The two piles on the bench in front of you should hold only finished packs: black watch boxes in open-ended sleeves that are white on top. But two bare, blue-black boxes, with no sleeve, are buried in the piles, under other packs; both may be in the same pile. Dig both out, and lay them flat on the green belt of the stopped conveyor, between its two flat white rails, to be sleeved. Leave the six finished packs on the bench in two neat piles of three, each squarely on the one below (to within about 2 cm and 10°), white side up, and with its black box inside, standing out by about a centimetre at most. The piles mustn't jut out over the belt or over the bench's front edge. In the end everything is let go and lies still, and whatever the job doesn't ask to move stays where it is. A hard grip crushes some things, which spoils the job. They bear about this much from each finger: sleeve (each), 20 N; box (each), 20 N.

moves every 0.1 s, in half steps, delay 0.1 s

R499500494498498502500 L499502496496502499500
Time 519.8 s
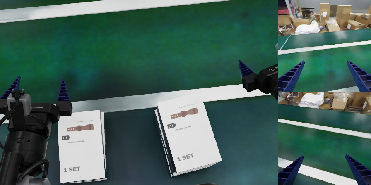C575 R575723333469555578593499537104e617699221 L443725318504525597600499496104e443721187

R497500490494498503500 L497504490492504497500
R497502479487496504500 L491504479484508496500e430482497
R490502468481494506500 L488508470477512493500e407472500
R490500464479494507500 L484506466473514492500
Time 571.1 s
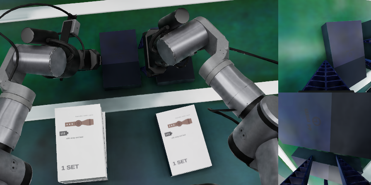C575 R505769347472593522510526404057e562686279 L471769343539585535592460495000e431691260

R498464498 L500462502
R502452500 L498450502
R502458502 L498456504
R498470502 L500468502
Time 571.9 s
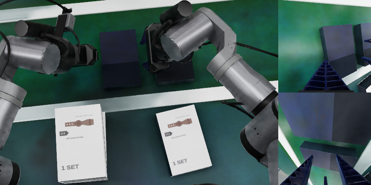C575 R505760347472593522510526404057e567684280 L470760344539585535592460495000e427689259

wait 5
R497490492 L499490492
R496480485 L496480485
R492464467498498500500 L490464464
R489452448 L485450448
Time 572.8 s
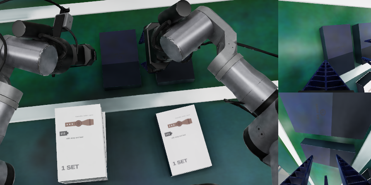C575 R504755343472594521509525404057e570683280 L469755340539585535591460496000e421688256

R482442437498498502500 L484440437498502500500
R478440433 L486438434
R478438433498498500500 L484436433
R478438433498496500500 L483438429498502500500
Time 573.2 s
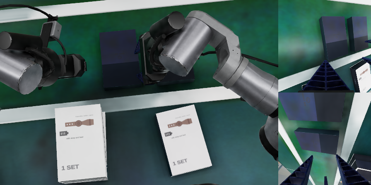C575 R500744332471594519509523403057e576682280 L465744329539586534591460497000e410685249

R478436433498498502500 L483438429
R478434435498498502500 L481438431498500500500
R478436433498498502500 L481440431
R476438432498498502500e491492505 L481442429498502500500e464476453
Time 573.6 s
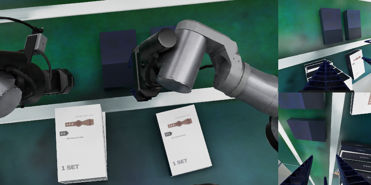C575 R496731318471594516510520402057e578680281 L460731315539586532591459498000e400679239

R478458433e490498503 L481464429e468484450
R474476432498498502500 L481482431498500500500
R481490441 L483492441
R481496441498496500500 L483494441
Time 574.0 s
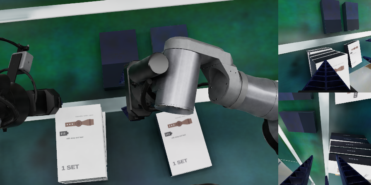C575 R491724303470594514510518402057e576679281 L455724299539587531591459498000e392674227

R482498437496498499500 L482498435498500500500
R481500441e495488505 L484502439
R484500450e499482508 L486502450496500499500
R489500460500498500500 L489502458
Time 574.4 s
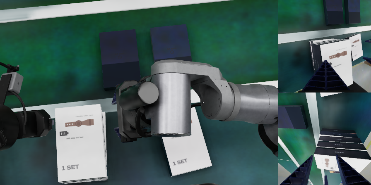C575 R488723291470595512510516402057e574678282 L451723288539587529591459499000e388669217

R490500464 L490500466
R492500471 L494500471
R495502477498498500500e499484506 L495500477
R496502483e503480506 L496500481
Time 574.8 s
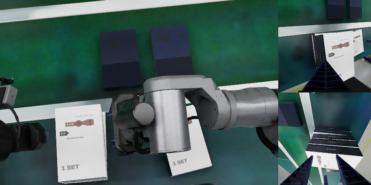C575 R486723285469595510511514402057e573677282 L449723282539587529591459499000e387666211

R499500494 L499502490e501508490
R497500492 L499502490e501510492
R498502488 L500500488
R496502485 L498500486
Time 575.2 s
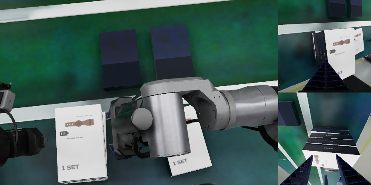C575 R485723284470595510511514402057e573675283 L449723280539587529591459499000e387666208

R496502485e501486504 L498502486
R498500488e501484504 L500502488
R501500496 L501502492
L502500496
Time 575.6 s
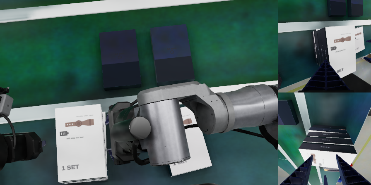C575 R484723281470595510511514402057e572674284 L448723278539587529591460499000e387666206

L502500496
hold
hold
hold
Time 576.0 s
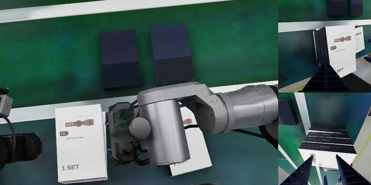C575 R485723281470595510511514402057e573674283 L448723278539587529591459499000e387667205

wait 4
R502514498 L502514500
R502526498 L502526498
R502548496 L502546496
R502564496 L502562498
R501572494 L504570497
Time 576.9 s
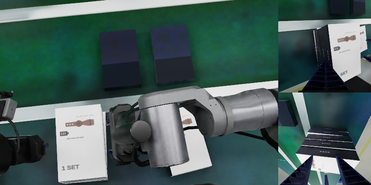C575 R485731282469595511511515402057e574678282 L449732277539587529591459498000e387671204

R497568494 L504566499
R497542496 L502540498
R493524495 L506522501
R482520498 L511520505
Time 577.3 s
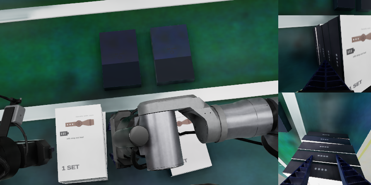C575 R484740281470595511511515402057e574683280 L450741277539587529591459499000e389676204

R480516495 L518512504
R480506495 L520502505
R484498498 L516496502
R486496498e488510496 L514496500
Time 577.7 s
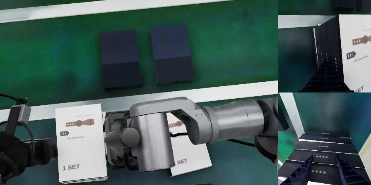C575 R481743281470595510511514402057e571684280 L452743278539588529592460500000e389678205

R486494496e492510497 L512496500
R488494496 L512496500
R488494496 L512494500
R488494496 L512494500
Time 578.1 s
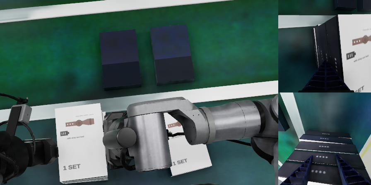C575 R481743281472595511511514402057e570684280 L452742278538588529592461500000e389678206

R488492496 L512492500
R488490496 L512492500
R488488496 L512490500
R486486496 L512488502
R486484498 L512486502
R486480496 L510484501
R486478496 L510480501
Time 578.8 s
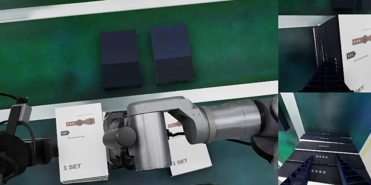C575 R481742281472595510511514402057e569684280 L452741278538588529592460500000e389677206

R486476498499498506500 L510480501
R486472498 L512476502
R486470498 L512474502
R486476498 L512480502
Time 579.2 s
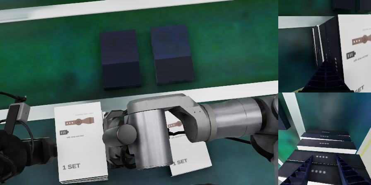C575 R481739281472595510511513401057e569683280 L452738278538588528592461500000e389676207

R486486496 L512490502
R486490496 L512494500
R486490496 L512494500
R486490496 L512494500
R486490496 L512494502
R486490496 L512494502
R486490496 L512494500
R486490496 L512494500
R486490496 L512494500
R486490496 L512494500
R486490496 L512494502
R486490496 L512494502
R494486497 L520490501501500496500
R502484498 L528488502
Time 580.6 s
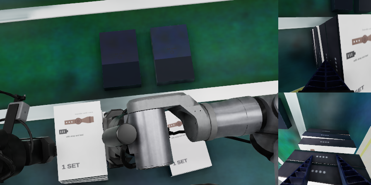C575 R481737281472595510511513402057e571682281 L452737278538588529592461501000e389676208

R524482501499496504500 L548486502
R542484503499494504500 L566488502501500496500
R554488505499496504500 L578490506501498496500
R556492503499496506500 L582494504
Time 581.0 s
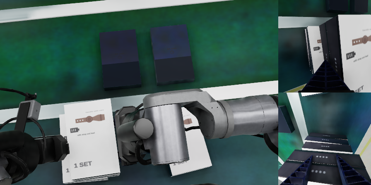C575 R491736282472595509513513402057e579680280 L462735279537588529592460504000e391680215

R534494500499496506500 L560494502
R536492501499496504500 L560494502502500498500
R548490504501494504500 L572494505
R536494503e543506477 L562492504
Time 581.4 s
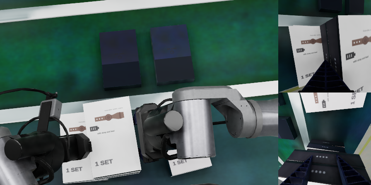C575 R501735283471595509516514402057e590679277 L473735279536588530592461505000e396686224

R534494502499496506500e544508473 L560494504502500496500
R548494504499496506500 L574496505
R536496501 L562494502502500496500
R532502502499496504500 L558504503
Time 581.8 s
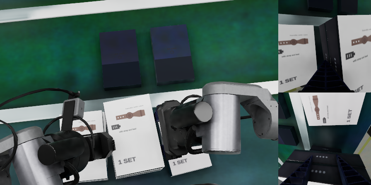C575 R514736285472596508517513402057e602678270 L485735280536588531591460507000e405693235

R544510504499494506500 L570514503500498498500
R532508500 L558508501
R530514500499498504500 L554514503
R538522505501496506500 L562526506502498496500
